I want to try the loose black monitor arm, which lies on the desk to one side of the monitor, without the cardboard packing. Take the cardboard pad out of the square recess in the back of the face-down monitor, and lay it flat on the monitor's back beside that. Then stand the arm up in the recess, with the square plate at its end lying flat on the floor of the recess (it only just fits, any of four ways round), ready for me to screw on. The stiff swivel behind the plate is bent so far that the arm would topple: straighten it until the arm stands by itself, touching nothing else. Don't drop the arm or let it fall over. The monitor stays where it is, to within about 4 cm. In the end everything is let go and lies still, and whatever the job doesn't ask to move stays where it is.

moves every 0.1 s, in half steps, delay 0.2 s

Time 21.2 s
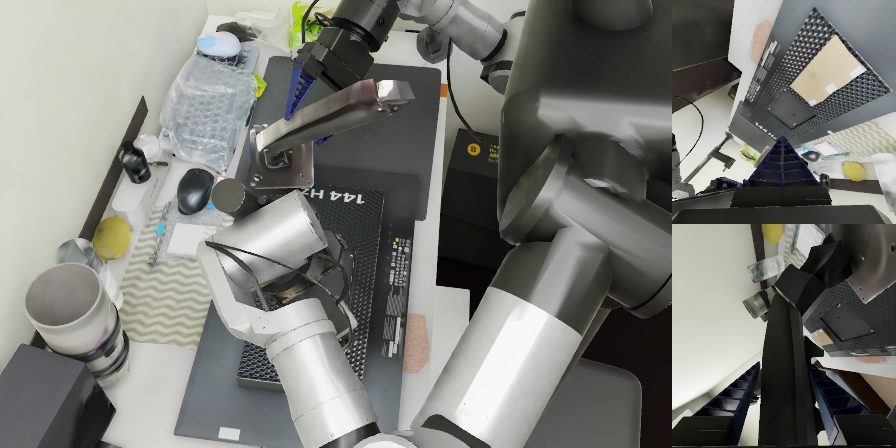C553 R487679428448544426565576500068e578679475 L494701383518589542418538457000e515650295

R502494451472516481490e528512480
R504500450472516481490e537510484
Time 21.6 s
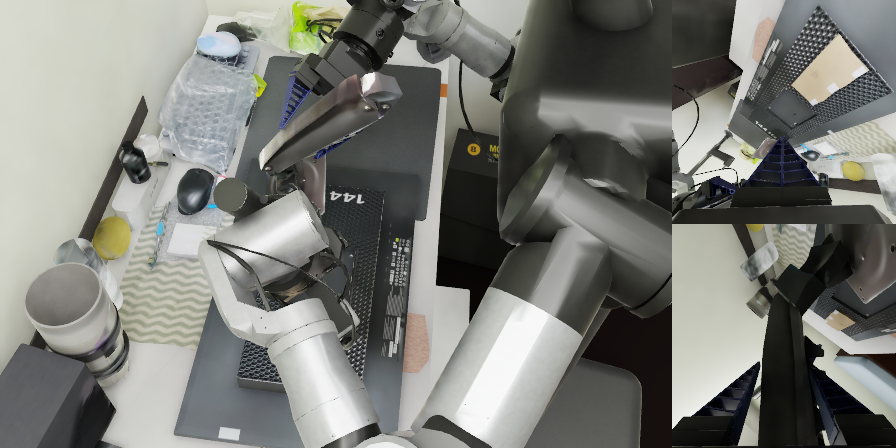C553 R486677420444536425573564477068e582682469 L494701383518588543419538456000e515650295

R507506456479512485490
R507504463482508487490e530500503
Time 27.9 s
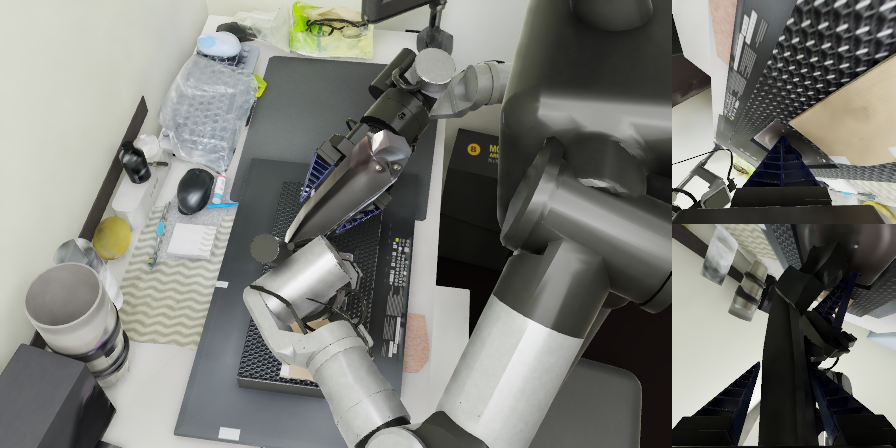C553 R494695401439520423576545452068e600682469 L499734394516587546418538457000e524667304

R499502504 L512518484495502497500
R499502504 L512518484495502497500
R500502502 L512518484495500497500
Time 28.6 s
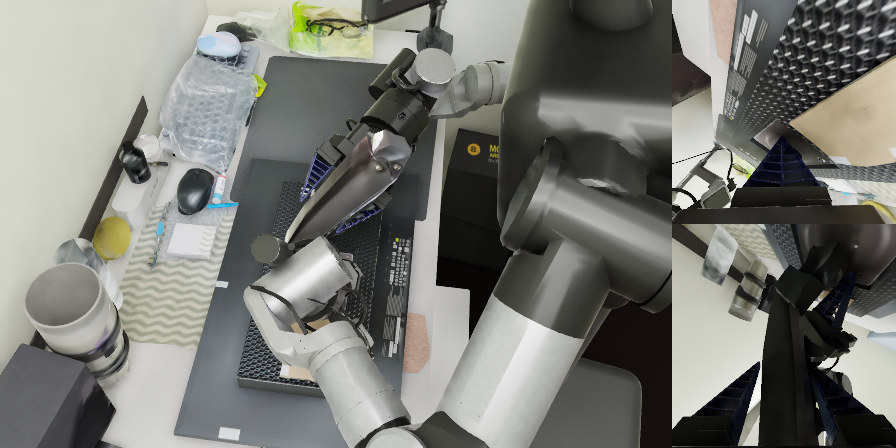C553 R494695401439520423576545452068e600682469 L499734394516587546419538456000e524667304

L512518484495500497500
R500502502500500498537 L512518484495500497500
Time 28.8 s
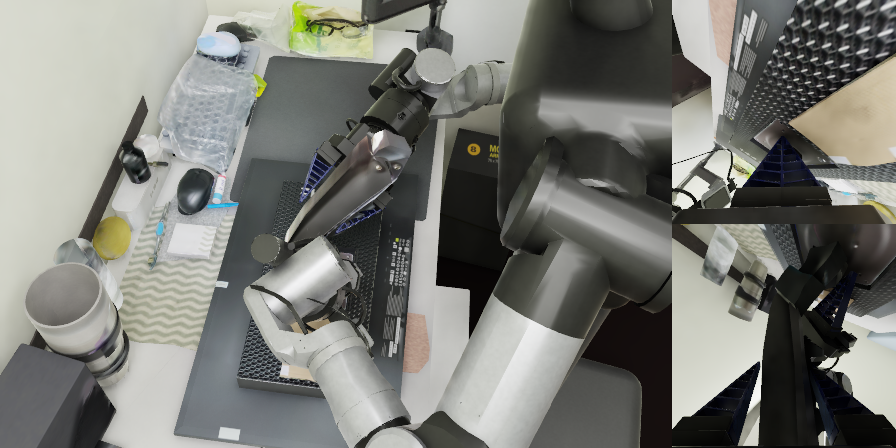C553 R494695401439520423576545452068e600682469 L499734394516587546418538457000e524667304

R500502502500500498537 L512518484495500497500
R502504499502498500529 L512518484495500497500
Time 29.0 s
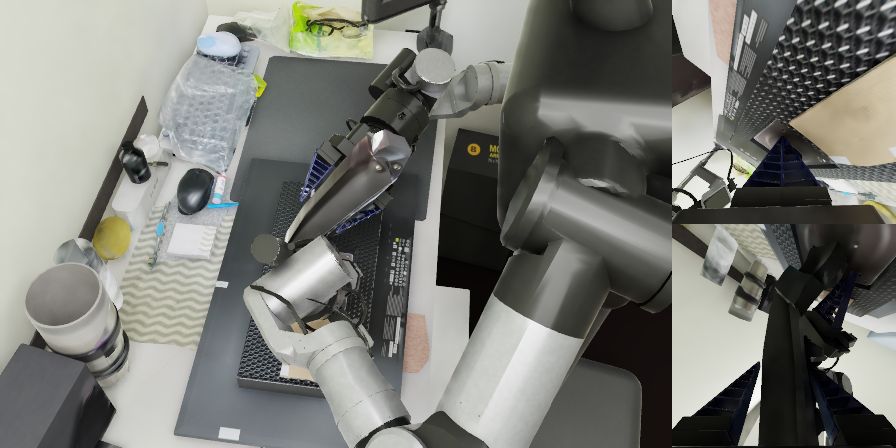C553 R493694401439520423576544452071e600682469 L499734394516587546418538457000e524667304

R509514496502498499509 L512518484495502497500
R507512496 L512518484495502497500
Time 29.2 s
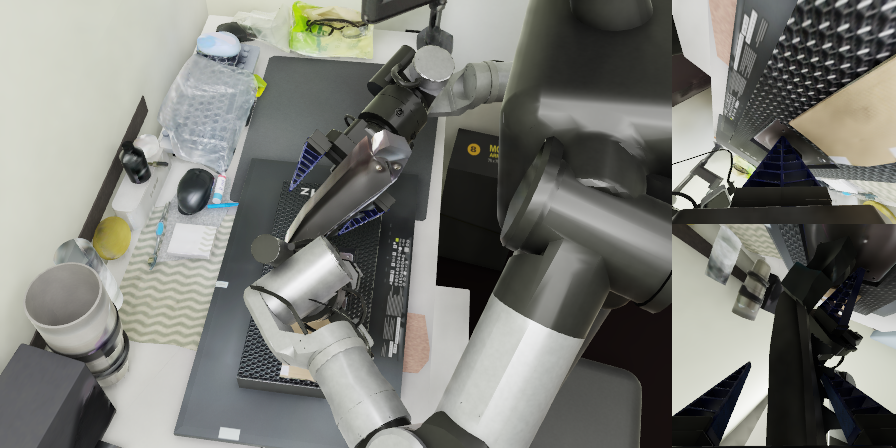C553 R492693402438519424575544451099e600682469 L499734394516587546418538457000e524667304

R505508497 L512518484493500496500
R502504499 L512518484493500496500
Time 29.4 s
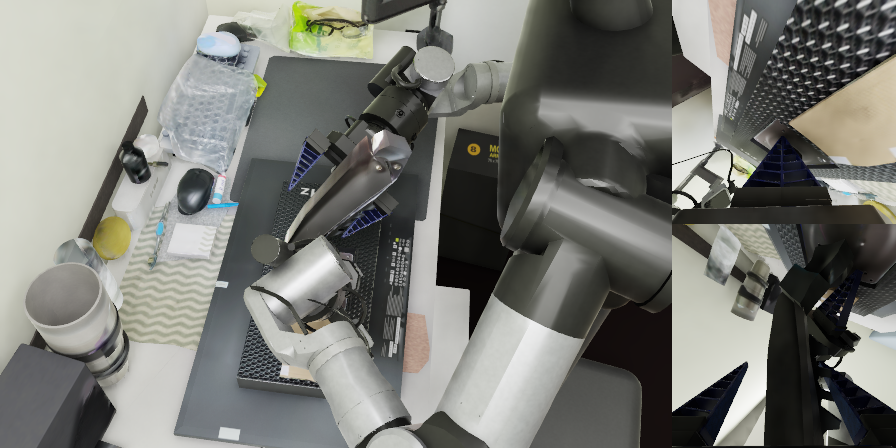C553 R493694401439520424575545451103e600682469 L500734394516587546418538457000e524667304

R510502509 L511506482495502497500
R516498518 L511494480495502497500
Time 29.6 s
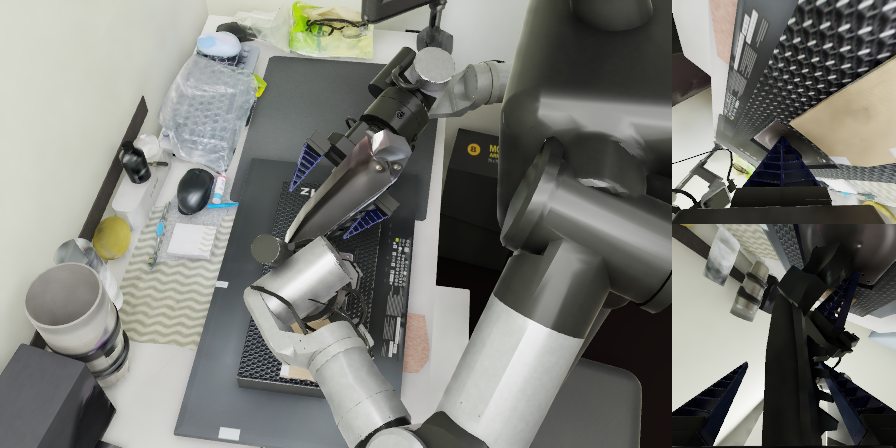C553 R493694401439520424575544451103e600682469 L500734394516587546419538456000e524667304

R525492533 L503468472
R531488541 L492446475
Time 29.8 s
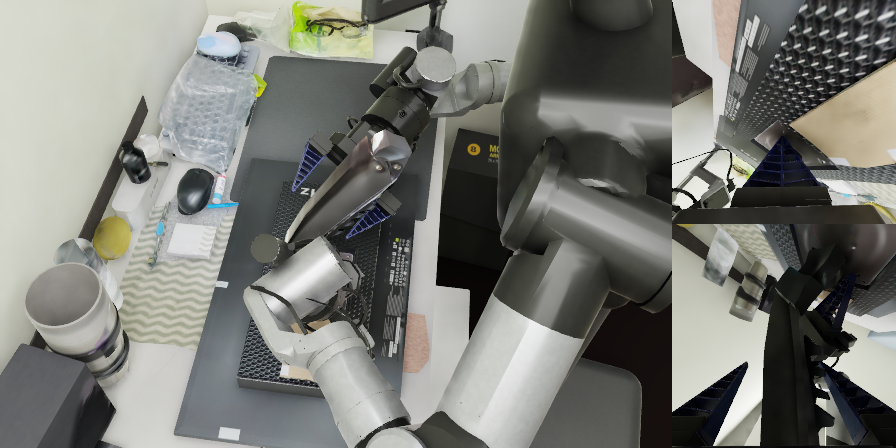C553 R494694402439520423576544452103e601681469 L500734393518588544419538456000e524667304

R529490540 L485446476
R526490537 L490456481
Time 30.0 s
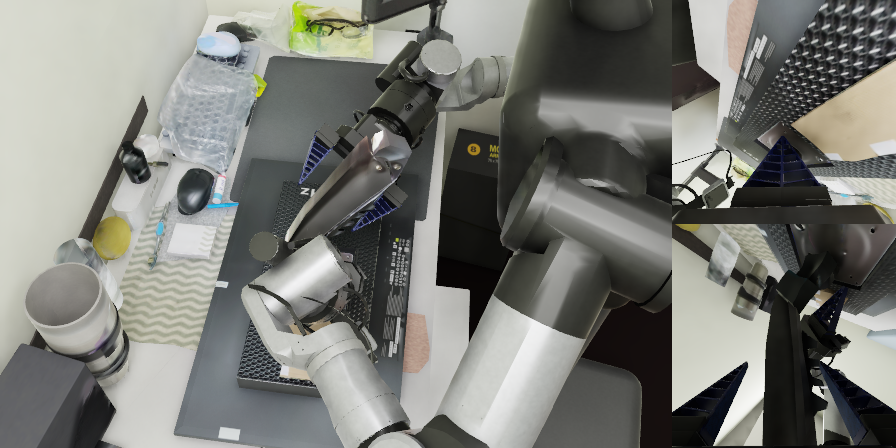C553 R497693406439520423576544452103e604680471 L501730390519588543419539456000e523665301

R523492532 L491464486
R520494528 L493472488
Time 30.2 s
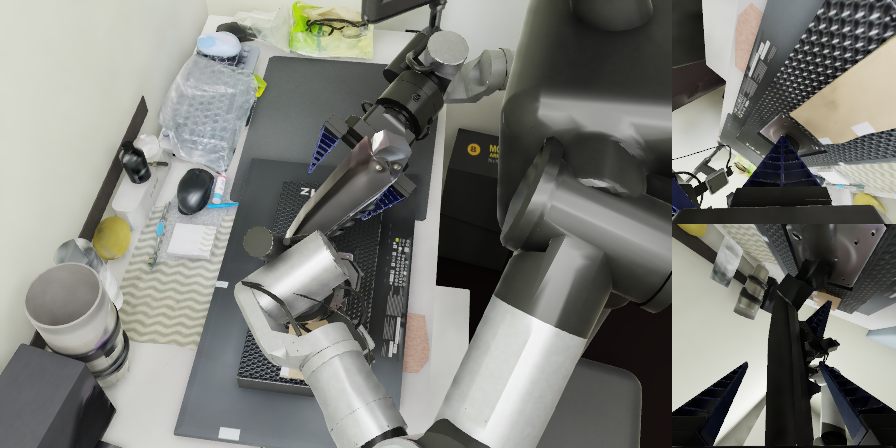C553 R500692410439520423576544452103e608679473 L500725387519588543419539456000e523662299

R515494522 L492478490
R512494517 L494482492
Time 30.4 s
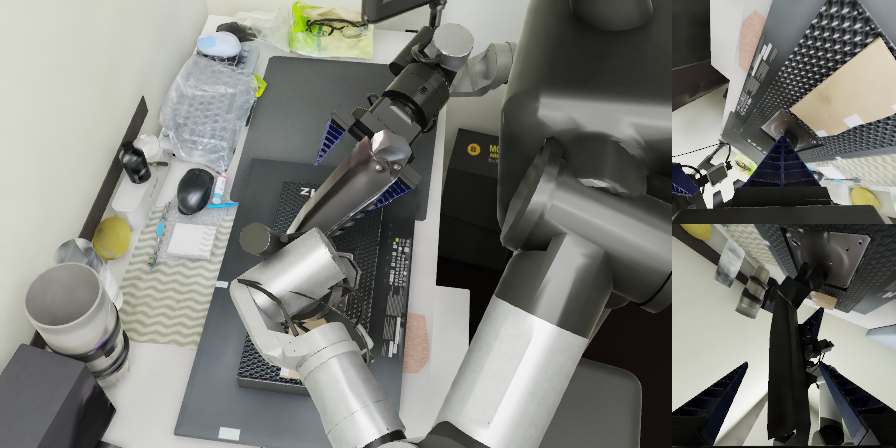C553 R503692413439520423576544452103e610677474 L499721386519588543419539456000e522660298

R511496515 L495484495
R509498513 L497488495
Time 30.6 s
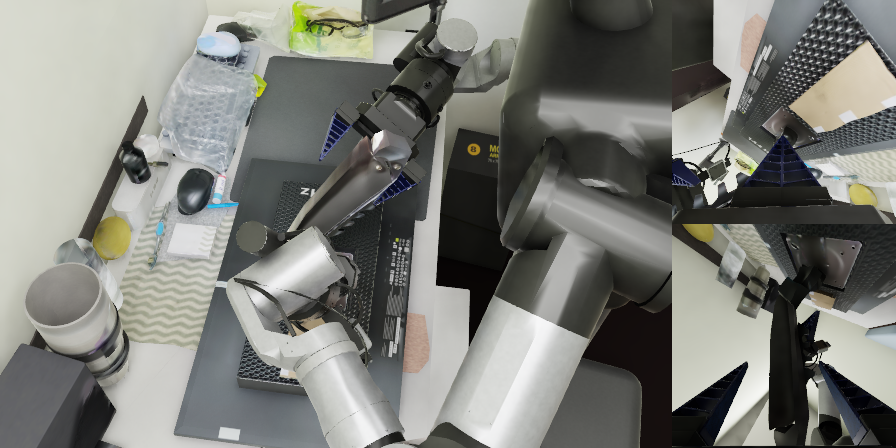C553 R504691415439520423576544452103e612676475 L498719385519588543419539456000e522659297

R506498510 L497490495
R506496508 L497490495
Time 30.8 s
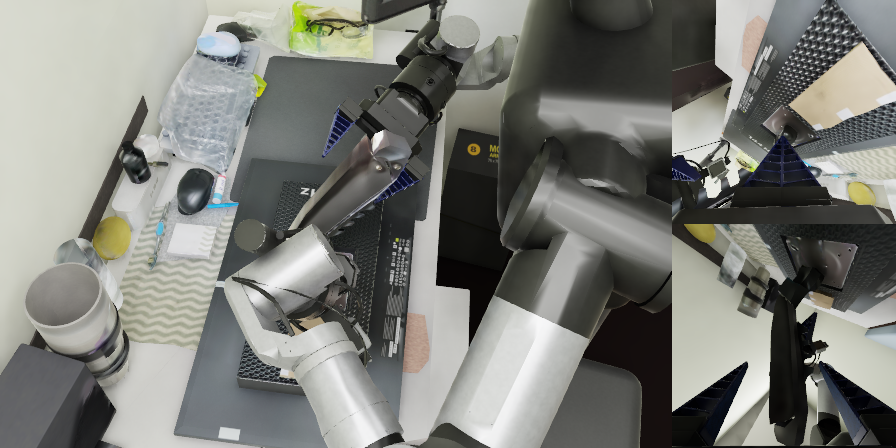C553 R505691416439520423576544452103e613676475 L498718384518588543419539456000e522658296

R506496508 L497492495e502502500
R506498510 L499492496e502504500
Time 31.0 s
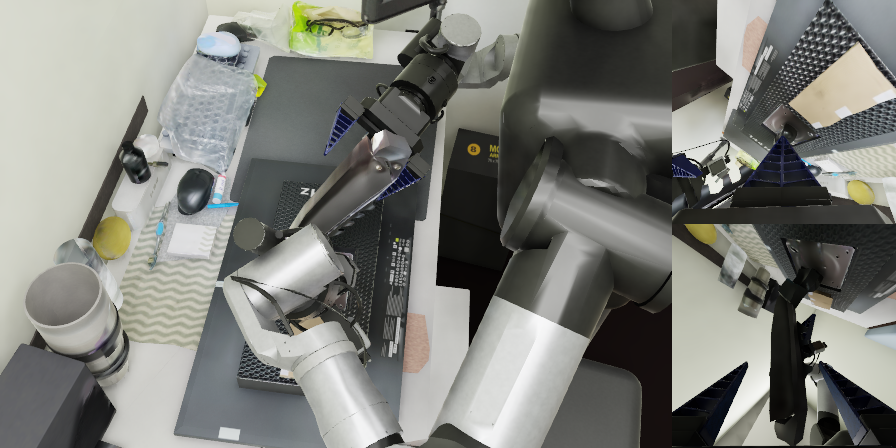C553 R506691417439520423576544452103e613675475 L498717384518588543419539456000e521658296

R504498509 L499492498
R503498505 L498496500
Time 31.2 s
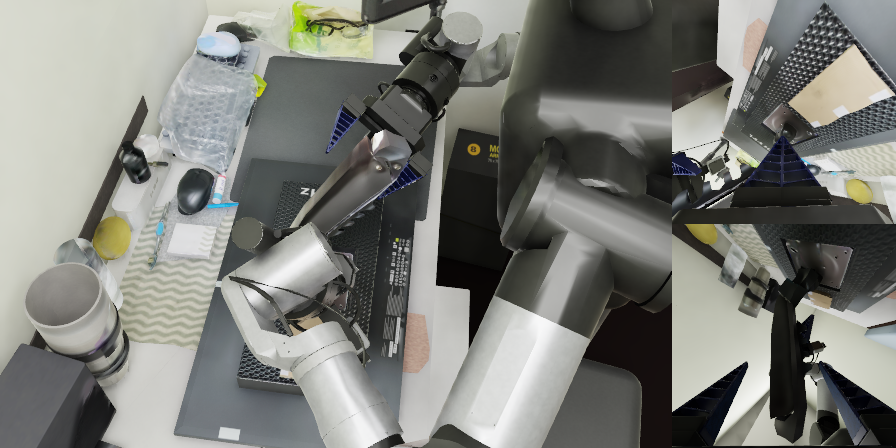C553 R506690417439520423576544452103e614675475 L498716383518588543419538456000e522658296

hold
hold
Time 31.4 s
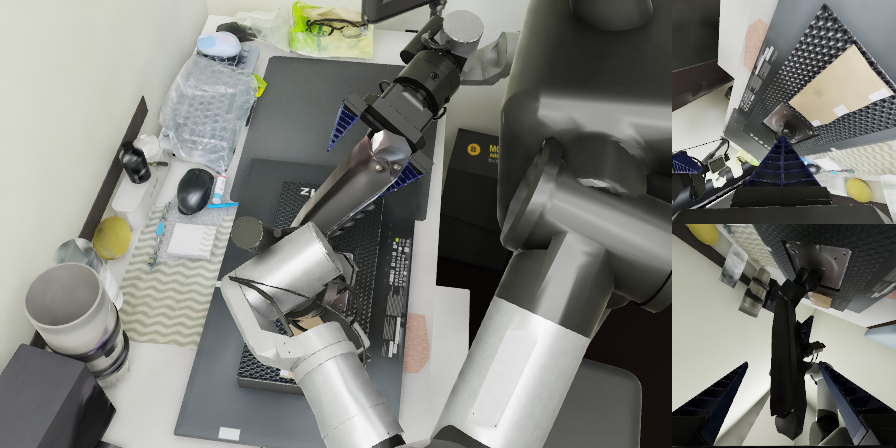C553 R507690418439520423576544452103e614675476 L498715383518588543419539456000e522658296

hold
hold
